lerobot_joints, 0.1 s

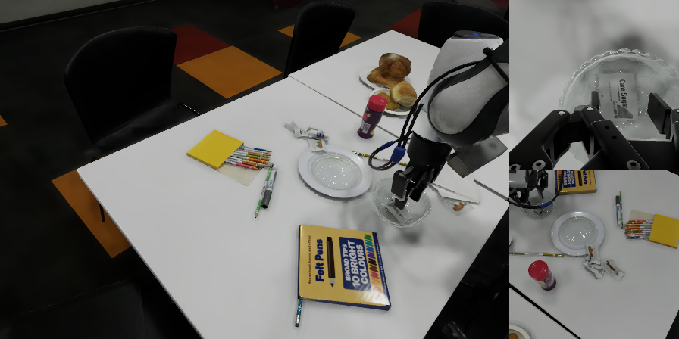R joints -5 18 -2 -144 7 153 -10, 412 -46 59, -15 7 -99, 8 100 6, 51. Camera 258 536 591, 54 -46 -70, -59 -80 8
{"j1.pos": -5.2, "j2.pos": 17.5, "j3.pos": -1.9, "j4.pos": -144.3, "j5.pos": 6.6, "j6.pos": 153.0, "j7.pos": -10.1, "grip.pos": 59}

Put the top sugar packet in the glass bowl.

{"j1.pos": -5.5, "j2.pos": 13.2, "j3.pos": -2.4, "j4.pos": -141.6, "j5.pos": 8.8, "j6.pos": 148.4, "j7.pos": -4.1, "grip.pos": 59}
